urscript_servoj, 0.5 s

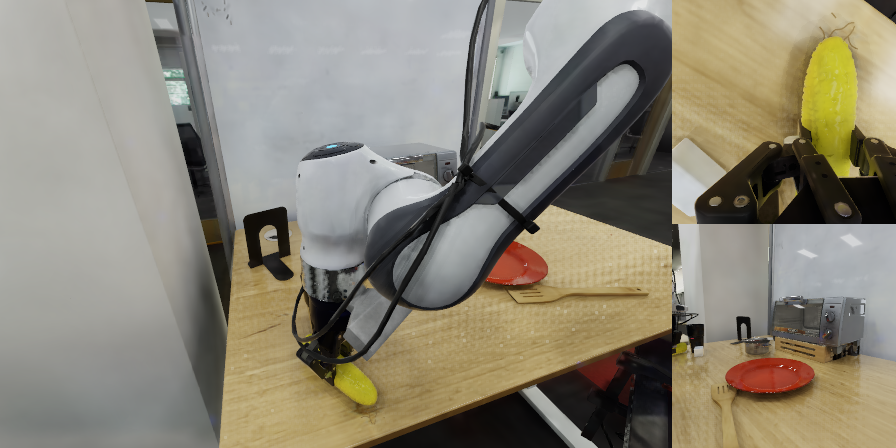R joints 19 32 14 -109 -13 141 36, 531 336 24, -1 0 -100, -7 100 0, 32. Camera 305 544 421, 66 -62 -42, -69 -72 -2
servoj([0.3329, 0.5567, 0.2374, -1.9097, -0.2281, 2.4604, 0.6267])
rq_move(161)

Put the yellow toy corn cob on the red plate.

servoj([0.3130, 0.3857, 0.2742, -1.9882, -0.1738, 2.3712, 0.6082])
rq_move(254)
